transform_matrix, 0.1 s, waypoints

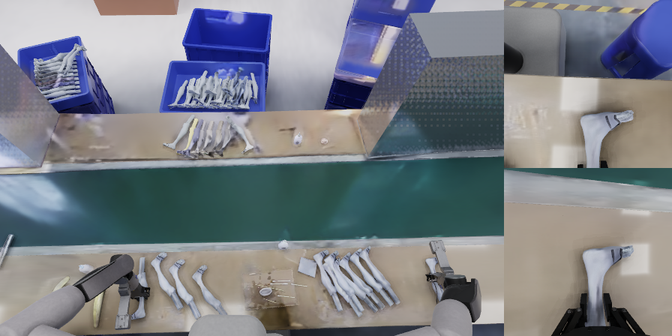R 288 -777 27, 29 -29 -91, -4 -96 29, 19. L 233 386 21, -20 -2 -98, -8 100 0, 22. Camera 78 -29 1309, 49 -2 -87, -3 -100 1
right matrix: 0.956 -0.036 0.291 0.288 0.052 -0.956 -0.287 -0.777 0.288 0.290 -0.913 0.027; gripper: 0.019
left matrix: -0.976 -0.075 -0.204 0.233 -0.074 0.997 -0.015 0.386 0.205 0.000 -0.979 0.021; gripper: 0.022

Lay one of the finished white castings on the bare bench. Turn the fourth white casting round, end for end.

right matrix: 0.953 -0.033 0.300 0.293 0.059 -0.955 -0.292 -0.776 0.296 0.296 -0.908 0.028; gripper: 0.000
left matrix: -0.976 -0.074 -0.202 0.234 -0.073 0.997 -0.014 0.386 0.203 0.001 -0.979 0.021; gripper: 0.000
